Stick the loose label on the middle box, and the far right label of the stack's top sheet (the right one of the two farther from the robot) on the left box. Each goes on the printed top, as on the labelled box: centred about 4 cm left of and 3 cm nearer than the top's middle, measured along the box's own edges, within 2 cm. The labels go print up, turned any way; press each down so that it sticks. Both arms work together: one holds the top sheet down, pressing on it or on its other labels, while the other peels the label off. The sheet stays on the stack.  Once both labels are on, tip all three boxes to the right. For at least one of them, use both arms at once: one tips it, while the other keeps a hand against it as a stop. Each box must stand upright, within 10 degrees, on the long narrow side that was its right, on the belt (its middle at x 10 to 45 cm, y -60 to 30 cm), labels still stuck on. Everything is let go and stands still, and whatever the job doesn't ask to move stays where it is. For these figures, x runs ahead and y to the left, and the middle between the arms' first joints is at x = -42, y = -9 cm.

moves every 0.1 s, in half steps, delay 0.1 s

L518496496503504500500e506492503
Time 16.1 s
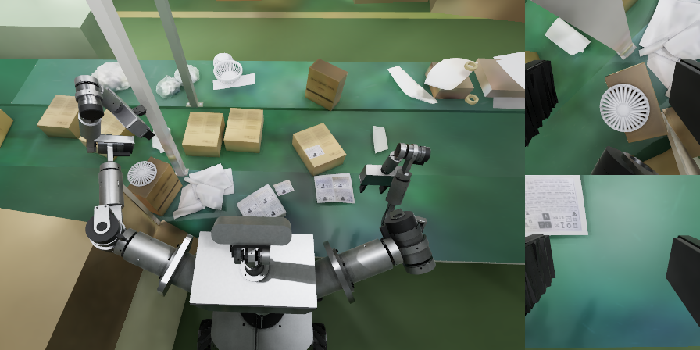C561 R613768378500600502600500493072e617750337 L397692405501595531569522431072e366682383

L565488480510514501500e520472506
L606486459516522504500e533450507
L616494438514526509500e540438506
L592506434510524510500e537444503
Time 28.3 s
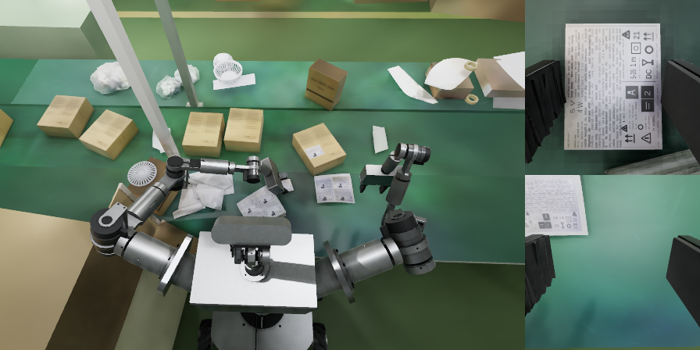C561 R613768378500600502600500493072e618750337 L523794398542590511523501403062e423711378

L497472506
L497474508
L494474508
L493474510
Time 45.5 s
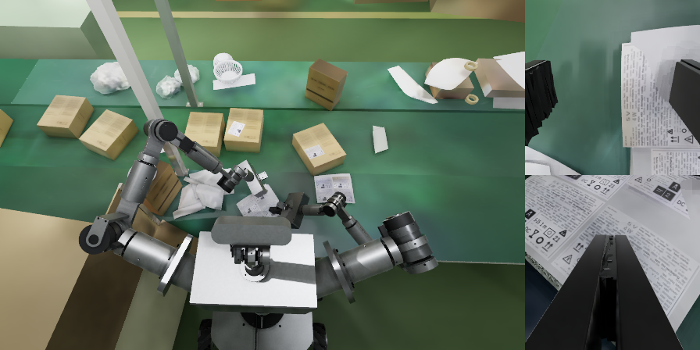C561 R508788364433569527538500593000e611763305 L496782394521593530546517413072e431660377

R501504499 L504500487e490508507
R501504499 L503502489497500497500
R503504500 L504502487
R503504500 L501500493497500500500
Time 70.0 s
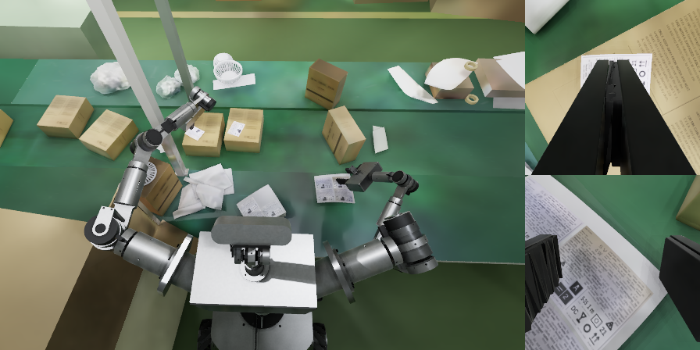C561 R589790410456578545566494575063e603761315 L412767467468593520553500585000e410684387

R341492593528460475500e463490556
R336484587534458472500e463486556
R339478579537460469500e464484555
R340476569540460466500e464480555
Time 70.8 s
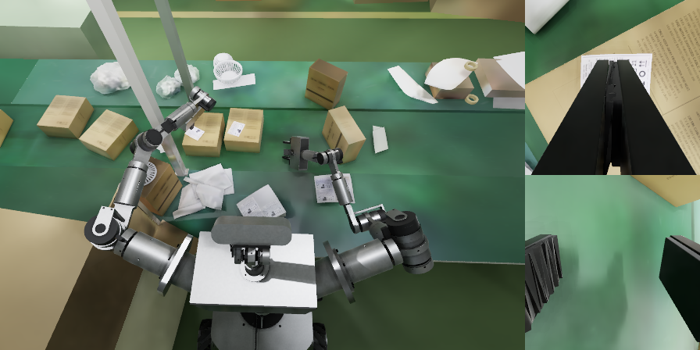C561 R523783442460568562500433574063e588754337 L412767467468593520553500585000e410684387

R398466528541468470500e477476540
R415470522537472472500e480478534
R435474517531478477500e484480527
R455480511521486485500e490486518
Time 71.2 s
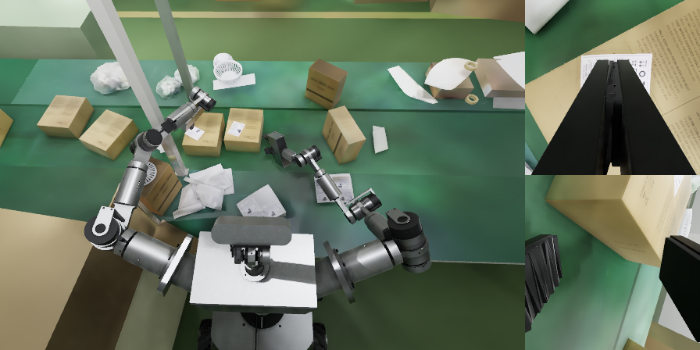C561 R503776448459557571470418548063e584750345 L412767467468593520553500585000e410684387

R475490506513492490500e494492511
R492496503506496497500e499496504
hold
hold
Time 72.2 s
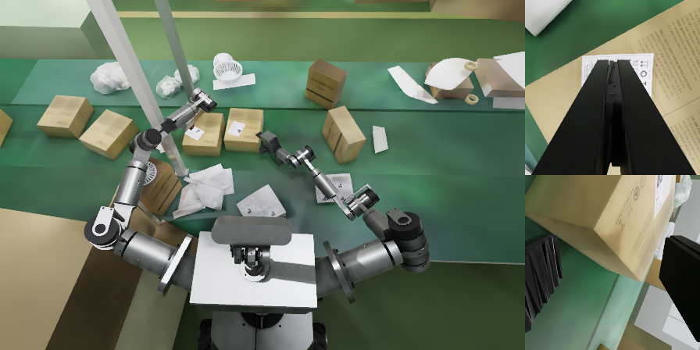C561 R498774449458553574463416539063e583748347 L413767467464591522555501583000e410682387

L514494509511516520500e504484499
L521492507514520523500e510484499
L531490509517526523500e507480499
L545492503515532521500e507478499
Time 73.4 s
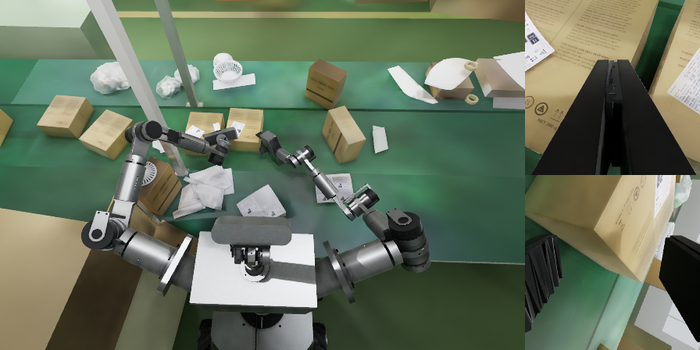C561 R498774449458553574463416539063e583748347 L450770455481568571597501525000e414670385

L544518442494524497500e503486497
L531514455496518499500e501488499
L516508473499510499500e501494499
L504504490e500496500
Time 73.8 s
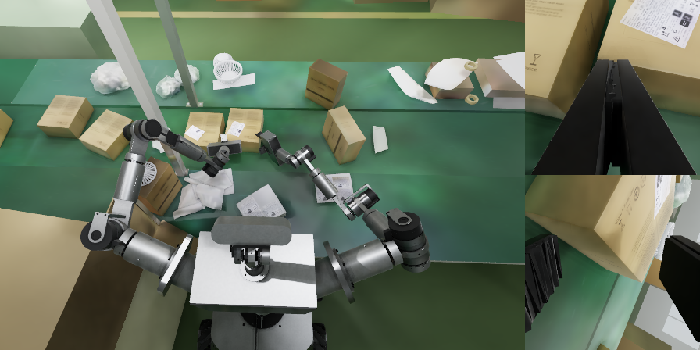C561 R498774449458553574463416539063e583748347 L457773445492569572599500511000e414668385

hold
hold
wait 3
R499502501
R499504504
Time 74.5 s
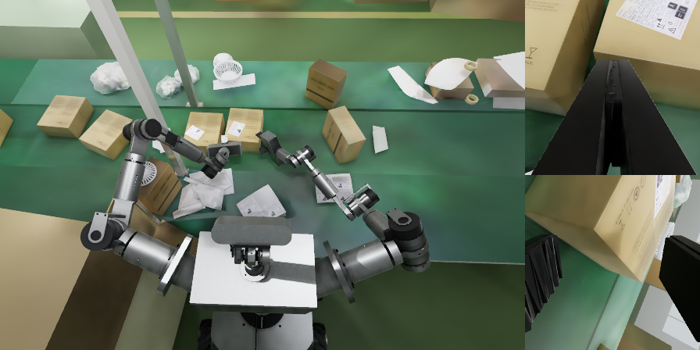C561 R498774450458553574463416539063e583748347 L457773445492570571599500510000e415667385

R497510506
R497516506
R499522507 L500508500
R499526507 L500518500
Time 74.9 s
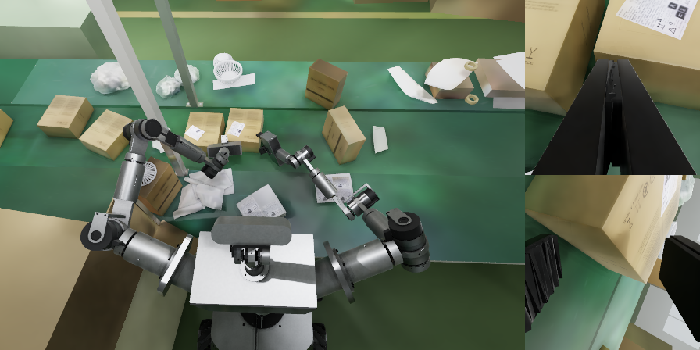C561 R498777451458553574463416539063e582748347 L457773445492569572599500511000e415668385

R499516501 L500514500
R499518501 L500512497
R499524504 L500514500
R499524504 L500514500
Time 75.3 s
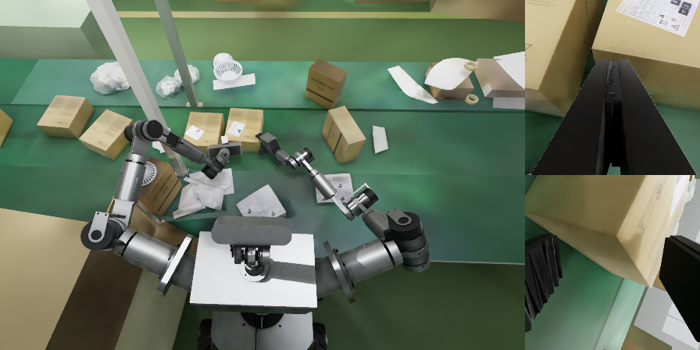C561 R498780452458553574463416539063e582748347 L457775445493569572599500511000e415669385

R499518501 L499518499
R500514497 L499522499
R501512496 L500522500
R501514496 L500522500
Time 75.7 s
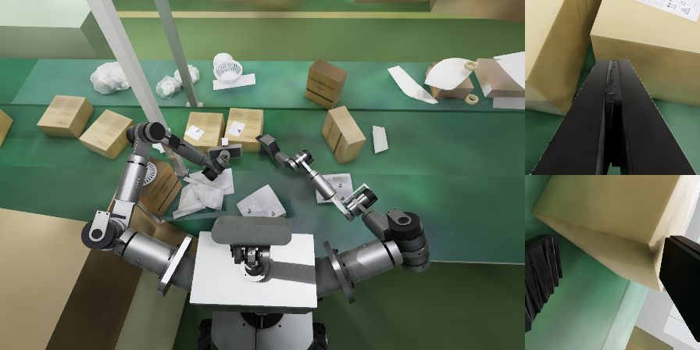C561 R498784452458552574463415539063e581748347 L457779445492569572599500511000e416673385

R501514496 L500524500
R501514496 L500524500
R503512494497504503500 L500522497
R504510493493506507500 L500522497
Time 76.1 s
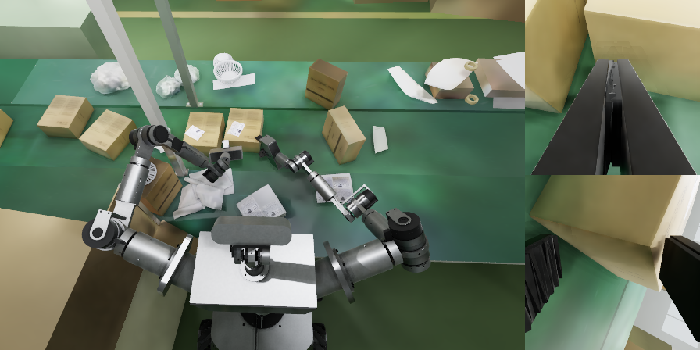C561 R497784452458551575466414539063e581749345 L457784445492569572599500511000e417677385

R506508489490510513500 L500524500
R509508489489514517500 L500524500
R510510487487514518500 L499522499
R513510487487514521500e511508489 L499522499
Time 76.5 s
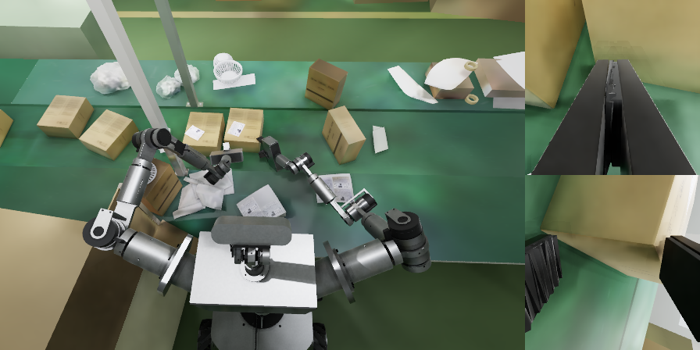C561 R498785450457551575480414547063e581751343 L457789445492569572599500511000e418681385

R513510490487516521500e513508490 L500524500
R514510492487516518500 L500522500
R513510490486514520500 L501512510
R513512490487516521500 L503504523
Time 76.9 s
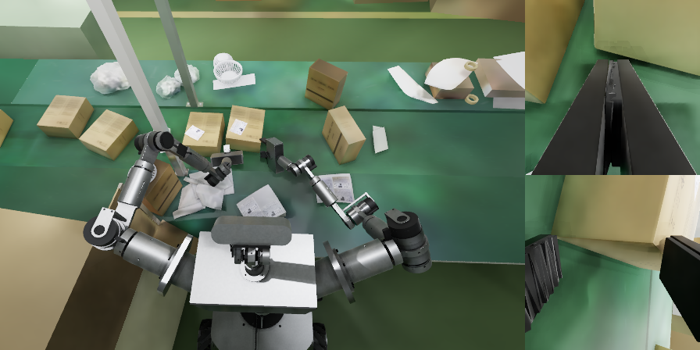C561 R500785448457551574499417556063e582753340 L458793446493569572599500511000e419684385

R513510490487516521500 L506496525
R510512490486514520500e507506490 L508492523
R509510494490510513500e510502499 L506494514
R507510496493508510500 L510492513
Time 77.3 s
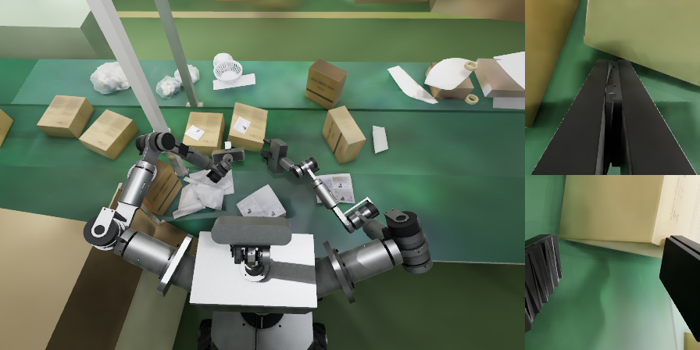C561 R502785447457551575515422561063e582754337 L459793450493569572599500510000e420684385

R509510494491510514500 L516488516
R510510493490512516500 L518486516
R506510494491508508500 L513490510
R506508497491508508500e508500506 L514490503
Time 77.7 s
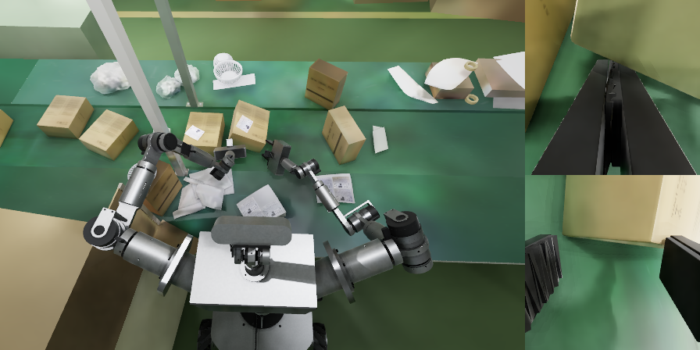C561 R504786446457551575526428564063e582755335 L461791453492570571599500511000e422684384

R506506497491510514500e511500503 L520486500
R507506496491510514500 L524482499
R507508496493508510500 L518488499
R504506499491508511500 L520490497
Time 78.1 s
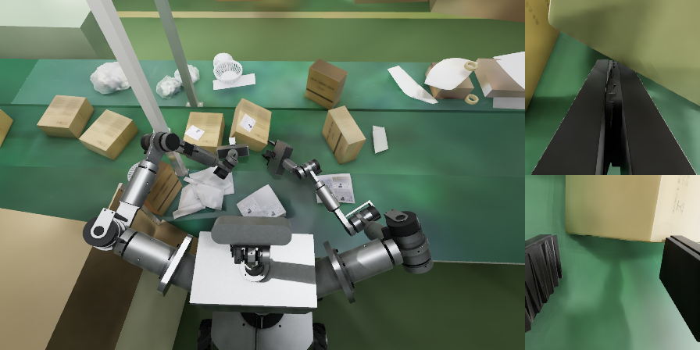C561 R505787446458551575537435566063e583755335 L464788453492570571599500512000e425683383

R503504497490510516500 L524488496
R503502497490512516500 L528486497
R503502497493508510500e508500506 L520490500
R497498497493508513500e510498507 L520492497
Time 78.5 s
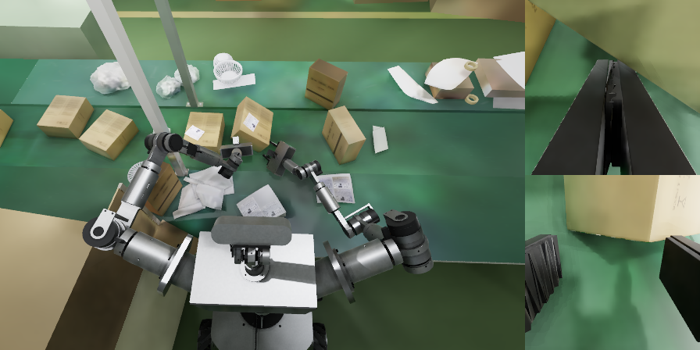C561 R506788445458552574548444567063e582756333 L469786452491570571599500512000e428682382

R497494500490512518500 L525492497
R496494499489512517500 L525492497
R494492497490514518500 L524488496
R494488497489516523500 L523484497
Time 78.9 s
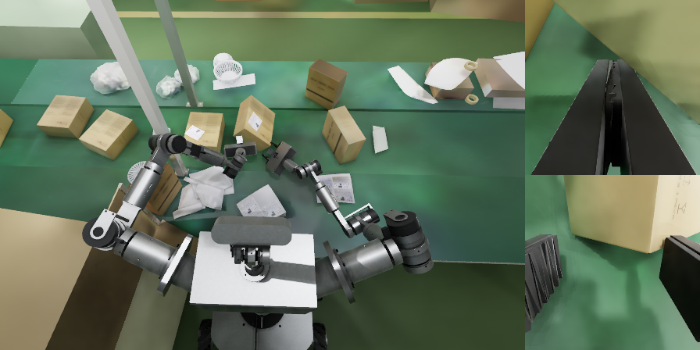C561 R506788444458553574560455566063e582756333 L473785452491570571599500512000e431682380

R496492496490512516500e504498504 L517488500
R496486499490512516500e507498510 L517490497
R494474500490514521500 L523488497
R496480499493510516500 L518490499
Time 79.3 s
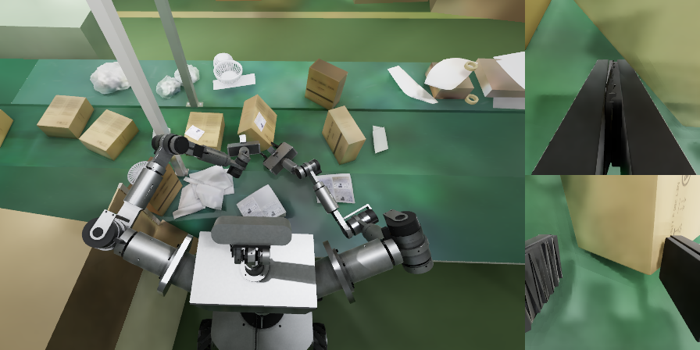C561 R505785444458553574572471562063e581756333 L477782451492570571599500511000e433681379

R501486501491510514500 L516492499
R506484503489514520500e506498509 L520492497
R503484503491512517500e513498513 L518492496
R511492503497504506500 L517494497
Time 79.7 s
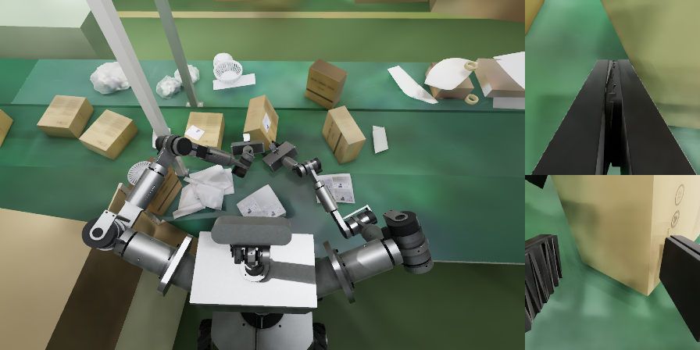C561 R505781444458553574581485557063e580756332 L482780451492569572599500511000e436681378

R517498500 L517494497
R516500499 L514496497
R513500499 L506498497
R511500497e527500510 L499498499
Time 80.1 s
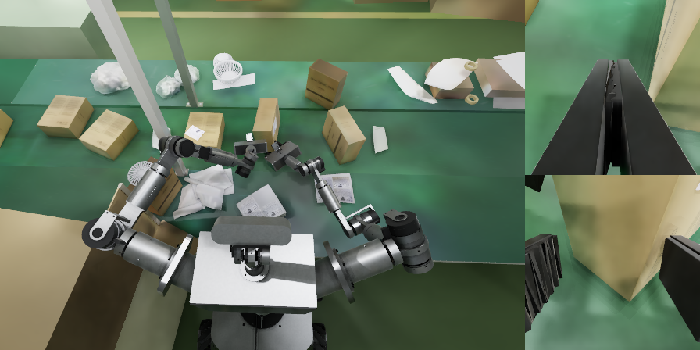C561 R508781444458553573582488556063e583756333 L485779451492569572599500510000e438681377

R511500497e530500510 L496498499
R511498500 L496500499
R508498497 L494498497
R506498494 L494496497
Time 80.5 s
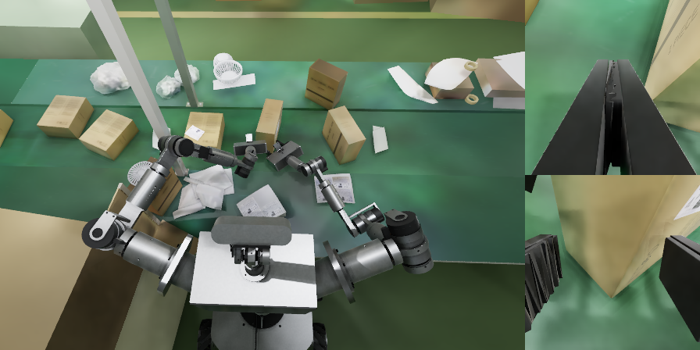C561 R510780443458553574582487556063e586756334 L484779450492570571599500511000e437681377

R504498493 L493496499
R506496494 L494496497
R504498496e516500507 L494496497
R503498497e517498509 L496496499
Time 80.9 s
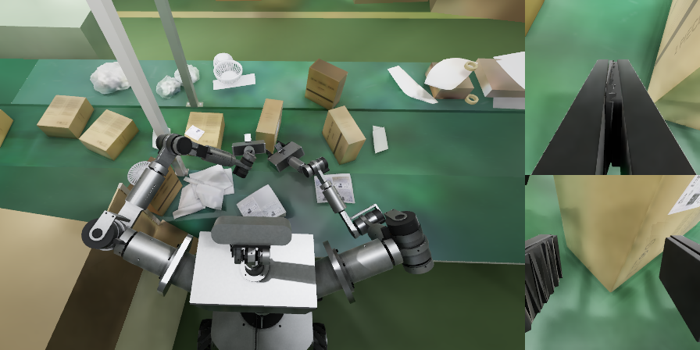C561 R511780442458553574582487556063e588757333 L482778449492570571599500511000e436679378

R507492490 L492490497
R506486483 L487484493
R503492492 L493490496
R501500499
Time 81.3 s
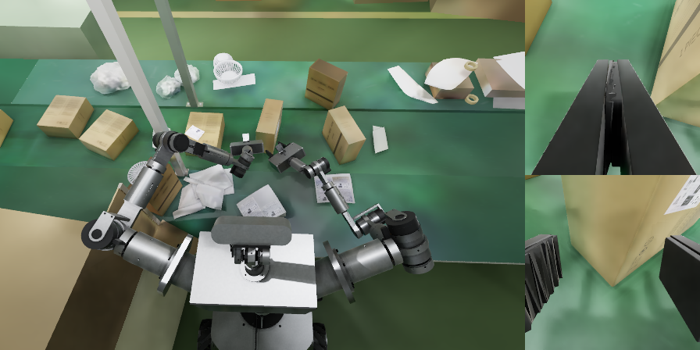C561 R512777439457553574581487557063e590757333 L480776448492570571599500511000e434676378

hold
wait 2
L473498504503496503500e493496504
L409494514510486510500e477490511
L350486519518478518500e462486518
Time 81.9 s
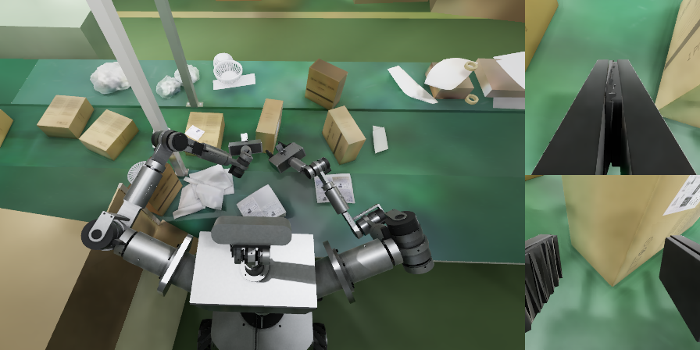C561 R512777439457553574581487557063e590757333 L472775449487567573599503516000e431675380

L322480514521476521500e450484521
L344476505518480516500e453484518
L401482503513488510500e469488511
L463494500506496503500e489496503
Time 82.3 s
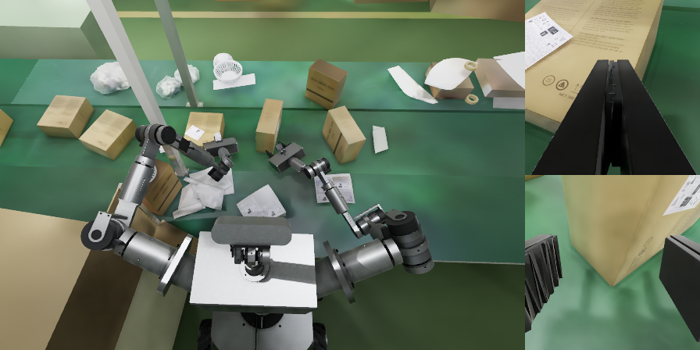C561 R512777439457553574581487557063e590757333 L442771452469554578595511530000e424673383

L494500500
hold
hold
hold
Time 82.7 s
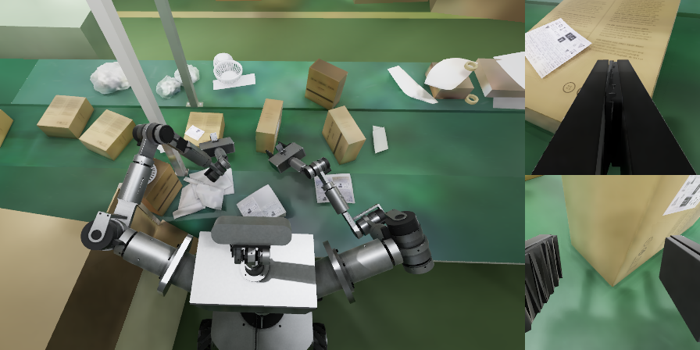C561 R512777439457553574581487557063e590757333 L440770452468553578594511531000e423672383

R501498499 L503504500
R503496497 L504510501
R504494496500502500504 L504516504
R504494496 L504520504
R506496497 L501518499
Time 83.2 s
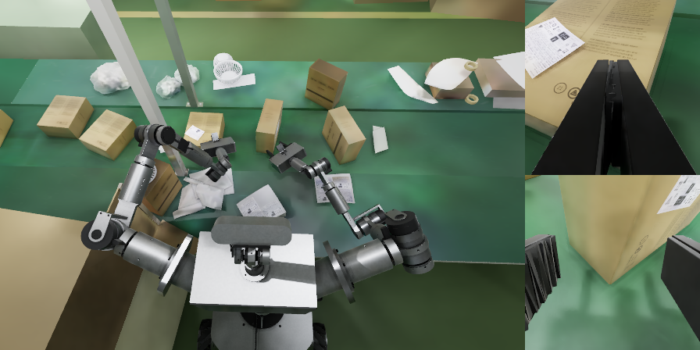C561 R513777439458553574582487556066e591757332 L441772453468553579594510531000e424674383

R504496496 L500514494
R504494496e514498506 L499512493
R504494496e514498506 L499514493
R504494499500498500505 L499514493
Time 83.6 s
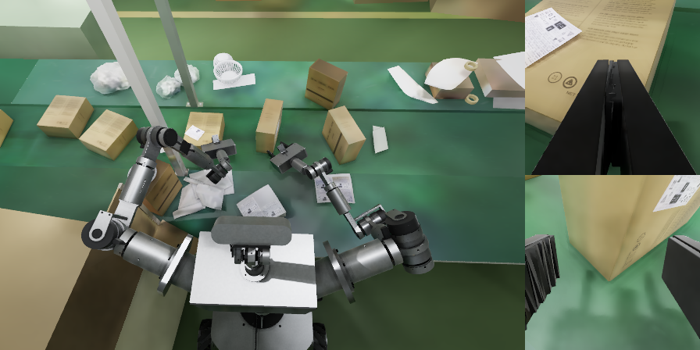C561 R514776438458553574582487556066e592757333 L441774452468552579594510531000e424676383

R503494497500498500505 L500514492e490518504
R506496497 L504508496499502504500e493514504
R504496496 L507506496496506507500
R504496496 L513504499493510513500
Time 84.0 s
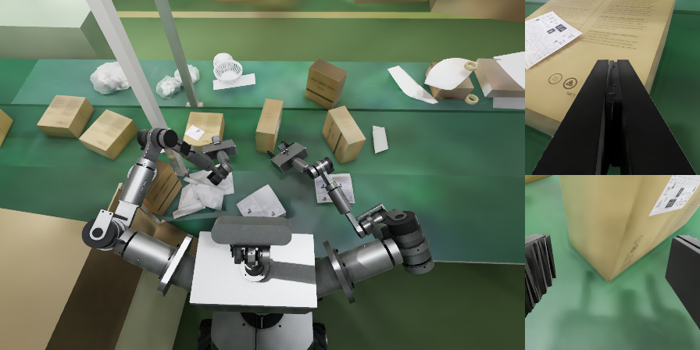C561 R514774437458553574582488556071e593757333 L441774452468550580594513530000e425678383

R504494496 L516504499491512517500
R506494497 L518504499491512517500
R504496496 L521504499491512517500
R504496496 L520504500491512517500
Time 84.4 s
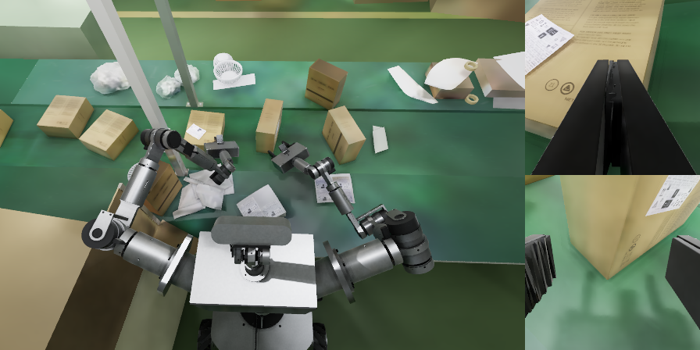C561 R515773436458553574582488556071e594757333 L445774452468551580594528520000e428678382

R504494496 L517504500491512517500
R504494499 L517504500491514520500
R503494497 L518506501491514520500
R504494496 L518506501493512518500
